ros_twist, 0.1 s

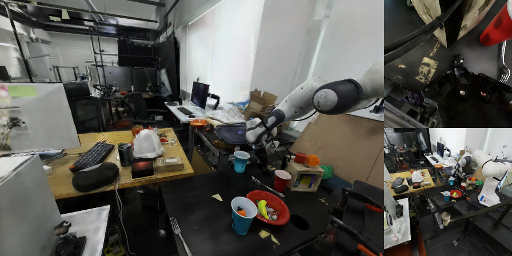R 547 -291 14, -41 -7 -91, -17 99 0, 30. Camera 247 601 602, 70 -61 -36, -65 -76 4

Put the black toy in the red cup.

twist: {linear: {x: 0.000, y: 0.000, z: 0.000}, angular: {x: 0.03, y: 0.02, z: 0.03}}
gripper: {position: 0.000}
